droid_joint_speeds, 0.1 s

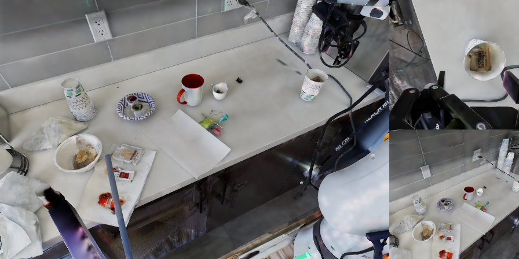R joints -22 11 -15 -113 3 125 62, 480 -353 228, 0 0 -100, 98 -21 0, 75. Camera -22 374 747, 58 -25 -78, -39 -92 0

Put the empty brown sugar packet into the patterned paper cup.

[0.01, -0.02, 0.00, -0.05, 0.00, 0.03, 0.00, 0.00]
